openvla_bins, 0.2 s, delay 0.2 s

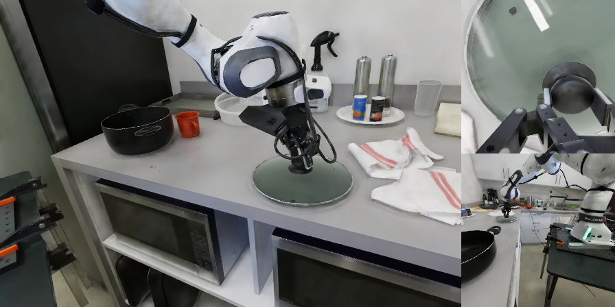R 175 17 687, 29 81 50, -47 -34 81, 46. Camera 385, -10 -90 -43

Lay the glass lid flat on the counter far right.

129 127 129 128 127 127 205
